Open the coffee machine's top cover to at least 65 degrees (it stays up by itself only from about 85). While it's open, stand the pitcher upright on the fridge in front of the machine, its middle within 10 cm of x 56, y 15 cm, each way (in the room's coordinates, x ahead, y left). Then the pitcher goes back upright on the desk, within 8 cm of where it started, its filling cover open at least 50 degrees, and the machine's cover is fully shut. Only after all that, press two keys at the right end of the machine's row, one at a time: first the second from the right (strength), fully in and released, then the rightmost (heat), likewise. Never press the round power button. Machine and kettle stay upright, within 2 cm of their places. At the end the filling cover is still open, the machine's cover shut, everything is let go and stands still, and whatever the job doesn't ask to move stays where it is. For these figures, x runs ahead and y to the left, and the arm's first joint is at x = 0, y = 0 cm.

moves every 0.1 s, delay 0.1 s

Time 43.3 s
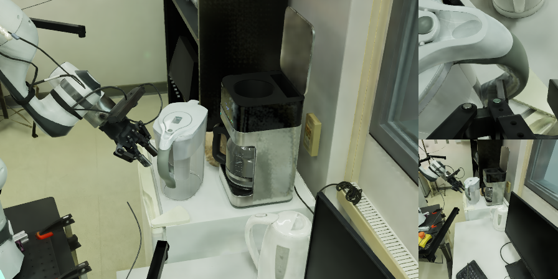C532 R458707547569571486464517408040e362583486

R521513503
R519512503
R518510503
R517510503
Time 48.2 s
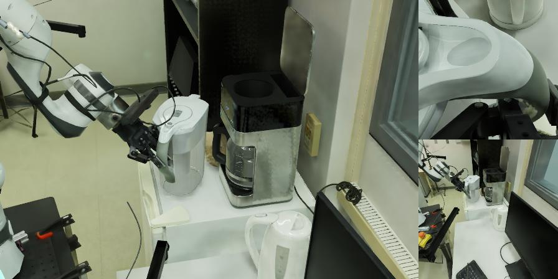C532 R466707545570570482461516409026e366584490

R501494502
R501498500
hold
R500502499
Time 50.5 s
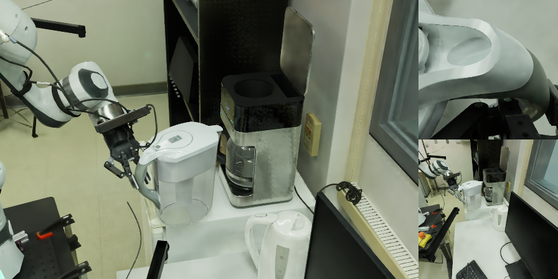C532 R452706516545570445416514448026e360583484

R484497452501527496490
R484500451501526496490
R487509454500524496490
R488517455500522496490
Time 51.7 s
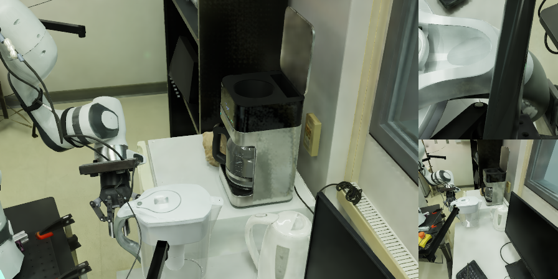C532 R441725488514572432401514495026e371584490

R507541476497505496490
R509531481497504497490
R510526483498503497490
R511522485498503496490
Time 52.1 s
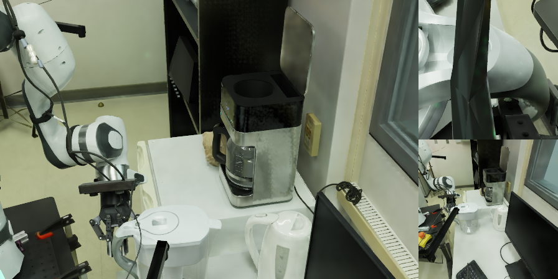C532 R440736483511571431401514499026e380587497

R510520486498502496490
R509516486498502496490
R507515487498502497490
R507513487498502497490
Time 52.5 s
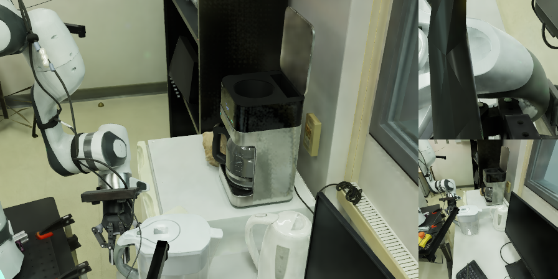C532 R440741482510571431401515501026e386589501

R507513487498502497490
R506513487498501497490
R506513486498501497490
R505512487498501497490
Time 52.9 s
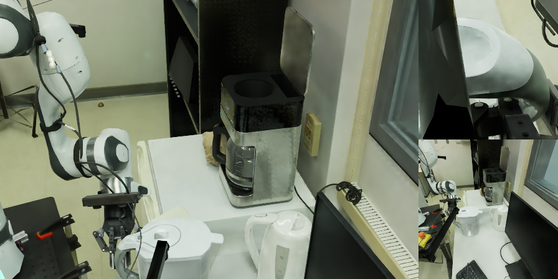C532 R441744481509571430401515502026e388591503

R505509488498502497490
R505506489498501497490
R505505489498501497490
R504504489499501497490
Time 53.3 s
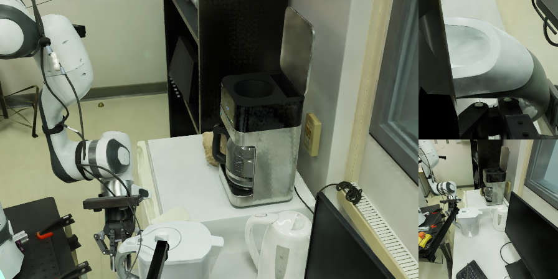C532 R441745481509571430401515503026e390592504

R503504489
R502504490
R501502493
R501501497
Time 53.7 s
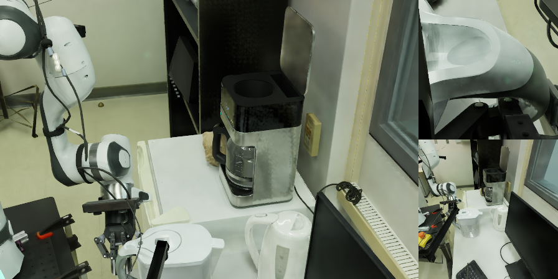C532 R442746478510570429402518503026e391592504

hold
hold
hold
R500500501500499500514
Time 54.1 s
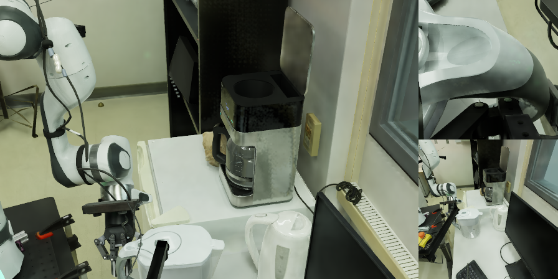C532 R442746478510570429402518504026e392593504

R500500501500499500506
R500500501500500500506
R497500500
R496501500
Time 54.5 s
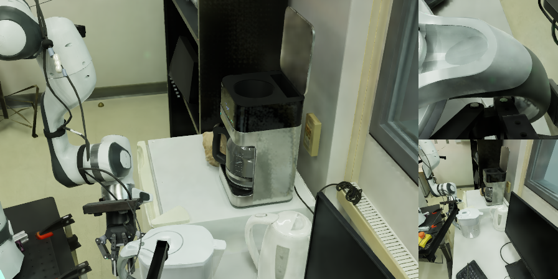C532 R443746478511570429402520504032e392593504

R496501500
R496501500
R496501500
R496501500
R496501500
R496501500
R496495506
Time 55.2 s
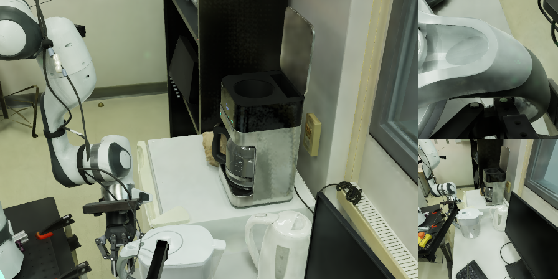C532 R443746478511570429402519503032e392593504

R496488512
R496481518
R496476522
R495470528
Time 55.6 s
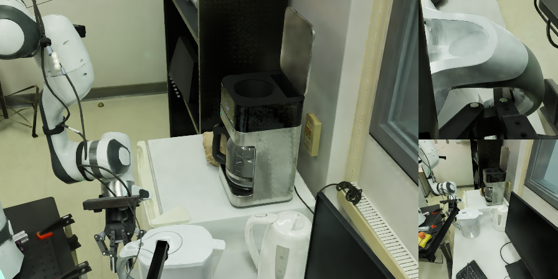C532 R442744480510570429402517503032e390592504

R494466531
R494457525500495503500
R496449518499490506500
R497442508499485510500
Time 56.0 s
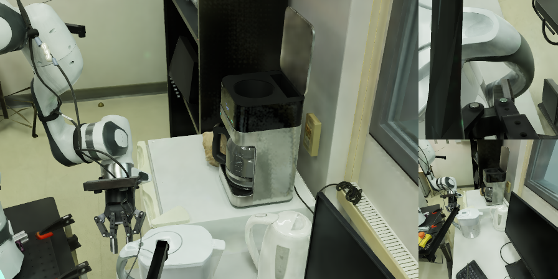C532 R442735488511569429401516500032e382588500

R496437500500482512500
R499444491500481512491
R503452485501480510491
R508471479501483506474
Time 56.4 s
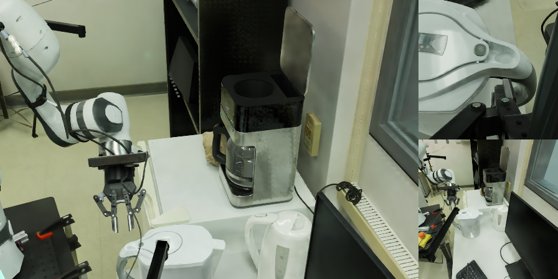C532 R444719489515569429402504482026e369584490

R513486475501486503481
R515497474501489501484
R514504479502491500493
R512506486502493499500
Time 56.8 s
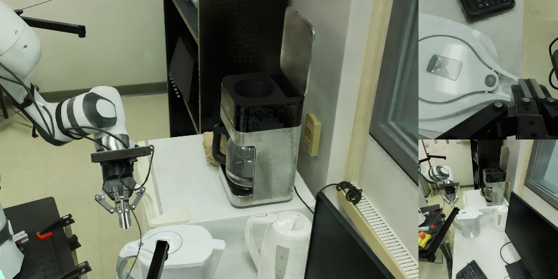C532 R447713483521570431405499470003e361583481

R509508491502495499500
R508509495502496499500
R507511496502496499490
R507513496502497499497
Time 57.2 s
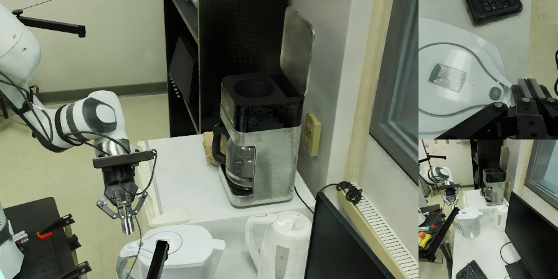C532 R449714480524570432406499466002e361583480

R507514495502498499498
R507515495
R507513496
R506511498
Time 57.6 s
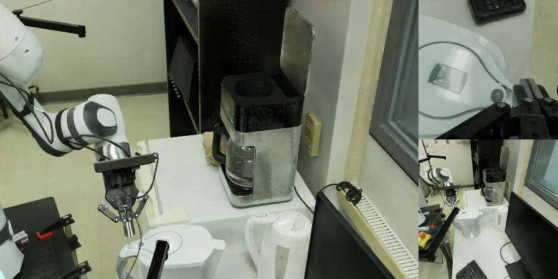C532 R450715479524570433407498464000e362583481

R506508499
R506507500
R506506500502499498500
R506506500502499498500
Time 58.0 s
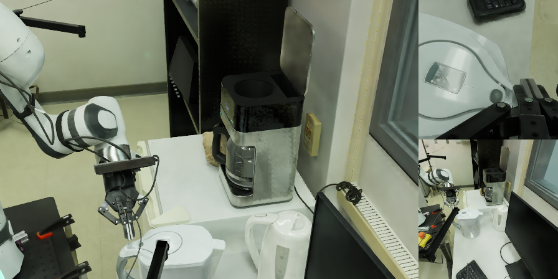C532 R450716478524570433407498464000e363583481

R505505499
R503504499
R502503500
hold
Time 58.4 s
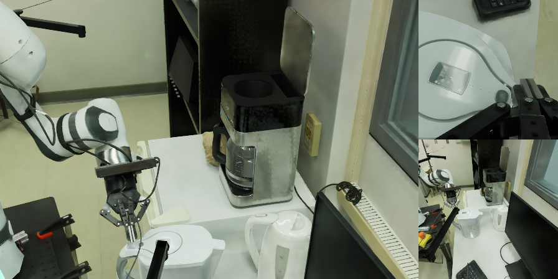C532 R451718478526571434407499463000e364583482

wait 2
R501498501
R501498501
R501498501
hold
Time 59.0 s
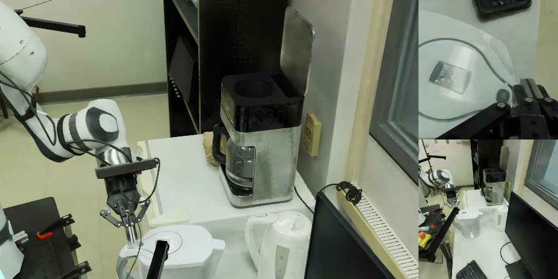C532 R451718478526571434407500463000e364583482

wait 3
R500502500
R501504500
R502506500
R503508500
R503510500
R503511500
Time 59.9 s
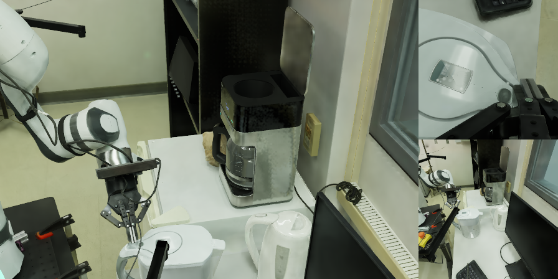C532 R452719478526571434407500463000e366583483

R504511500
R506510499
R508508499
R509508499
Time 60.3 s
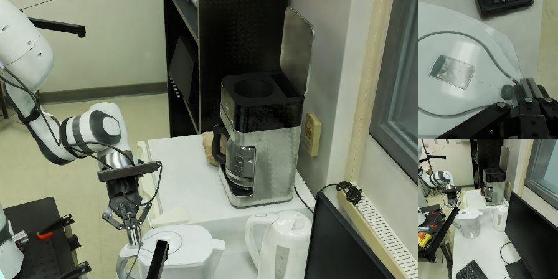C532 R452721478526571434407499463000e368584485

R508509499
R508510500
R508509500
R507507500
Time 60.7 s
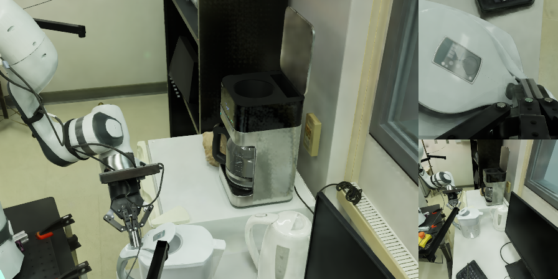C532 R453722478526571434407499463000e370584486

R506505500
R506504500
R505504500
R505504500
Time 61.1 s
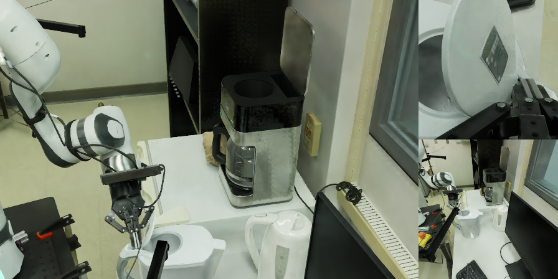C532 R453723478525570434407499463000e371584487

R505504500
R504503500
R502503500
R501503501
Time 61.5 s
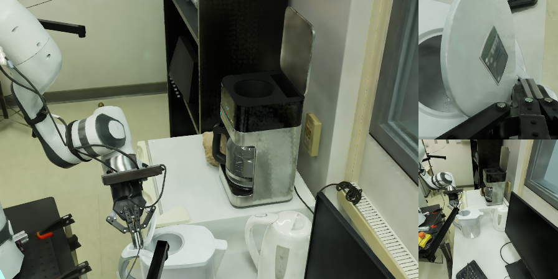C532 R454723478526570434407500463000e371584487

R500503501
R500503501
R500503501
R499503500
R499503500
R499503500
R499503500
R499503500
R493500499
R487498498500499500500
R480485500
R473472503
R475455512498497499514
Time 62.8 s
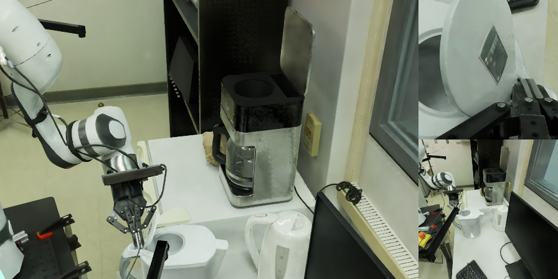C532 R454722478527570434407501463000e369584486

R477439519496496499505
R487430529491493498513
R496428536488491497505
R503433541486490497518
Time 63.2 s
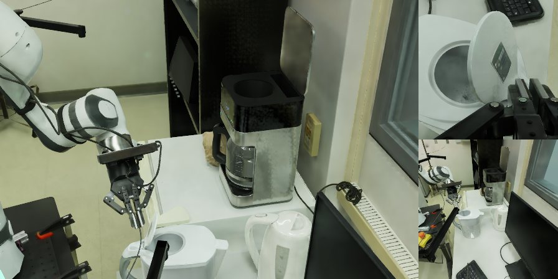C532 R455709485534566433409503458012e361583481

R509438545486490497509
R513445549486490498516
R515450552487491498508
R513459548488492499514
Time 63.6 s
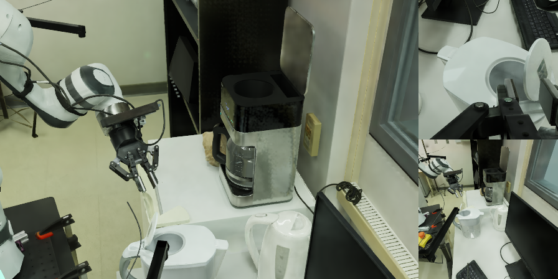C532 R462692500548556432416505446029e357583482

R511467543489493500507
R510472539489494500505
R505478526491496501500
R505477526491496500506
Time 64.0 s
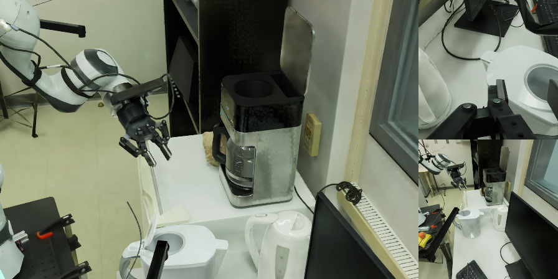C532 R468683516556550434422504437040e361583488

R507475528491495499506
R509471533490494498500
R505474526491495499500
R505474527491495498507
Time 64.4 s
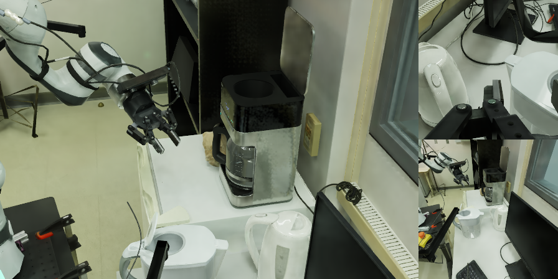C532 R473679524561546436426504432046e364583492

R506473529491495498507
R508471533491494497506
R504474526492496498500
R505474528492496498506
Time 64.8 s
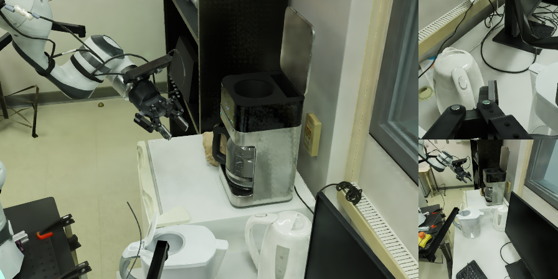C532 R477675534568541439432504427053e367584496

R506473530492495498506
R508470534491494497505
R504474527492496498500
R504474528492496497506
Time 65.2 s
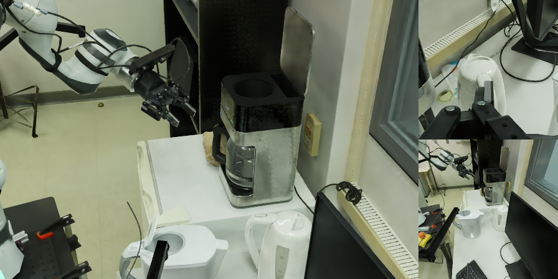C532 R482670544573537443438504422059e369585500

R506473530492496497506
R508470535492495496500
R504473527493497497500
R504473529493497497507
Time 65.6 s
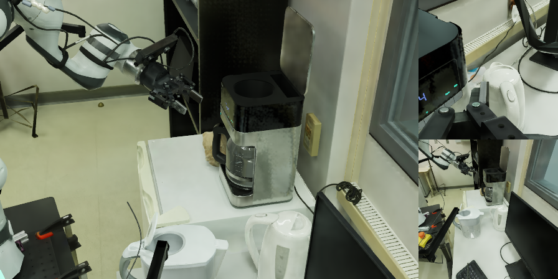C532 R488665555579532448444504417065e372586504

R505472531493496497507
R507469535493495496500
R504473528493496497500
R505473530494496497506
